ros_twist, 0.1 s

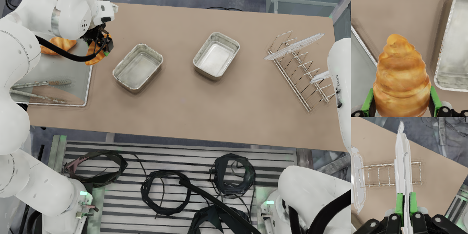R 367 -510 340, 28 -25 -93, -88 -45 -15, 5. L 499 309 124, 0 0 -100, -45 -89 0, 63. Camera -149 10 1114, 37 1 -93, 5 -100 1

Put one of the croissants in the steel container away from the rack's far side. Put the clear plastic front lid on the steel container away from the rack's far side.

right_twist: {linear: {x: 0.012, y: 0.107, z: 0.044}, angular: {x: 0.02, y: -0.07, z: 0.05}}
right_gripper: {position: 0.000}
left_twist: {linear: {x: 0.016, y: -0.156, z: 0.005}, angular: {x: 0.00, y: 0.00, z: 0.00}}
left_gripper: {position: 0.023}
